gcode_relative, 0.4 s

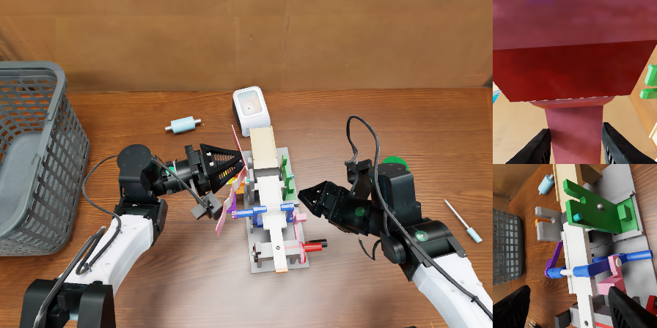R 288 -99 212, 49 60 -63, -9 -68 -73, 63. L 346 57 283, 27 -96 1, 1 -1 -100, 39. Camera 20 36 866, 48 0 -88, -2 -100 -1

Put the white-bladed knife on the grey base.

T1 G91 G1 X-9.2 Y43.6 Z25.1 A14.6 B-4.8 C-6.2 S64.4
T2 G91 G1 X0.0 Y0.0 Z0.0 A0.0 B0.0 C0.0 S0.0
